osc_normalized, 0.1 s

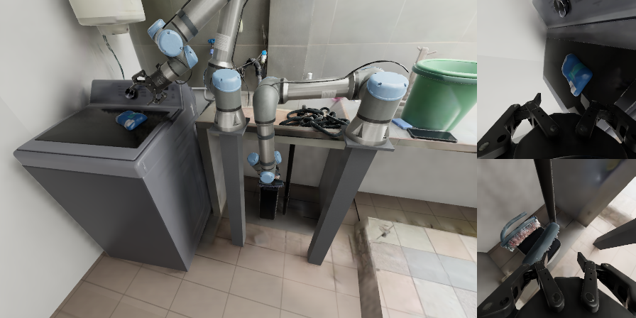R 214 89 -449, 33 -37 -87, -74 -67 1, 66. L -64 699 236, -30 81 -50, 26 -43 -86, 87. Camera -786 19 540, 75 23 -62, 26 -97 -4

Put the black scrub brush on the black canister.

done
